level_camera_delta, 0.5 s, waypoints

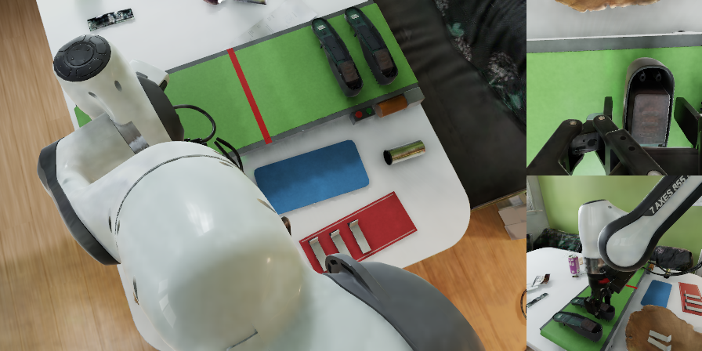R -205 765 244, 0 100 -1, -95 0 -32, 62. Camera 854, 1 97 24, 100 -1 0

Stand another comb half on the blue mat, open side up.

R501497501501500499457
